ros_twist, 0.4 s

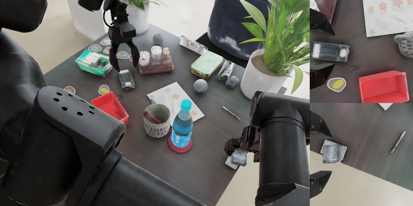R 442 -394 60, 15 8 -98, 47 -89 0, 74. L 437 167 86, -10 -23 -97, -92 40 0, 64. Camera -5 -427 790, 44 42 -79, 70 -72 0

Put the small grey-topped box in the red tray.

right_twist: {linear: {x: 0.004, y: 0.001, z: -0.029}, angular: {x: 0.00, y: 0.00, z: 0.00}}
right_gripper: {position: 0.074}
left_twist: {linear: {x: 0.010, y: 0.027, z: -0.007}, angular: {x: -0.02, y: -0.01, z: -0.14}}
left_gripper: {position: 0.064}
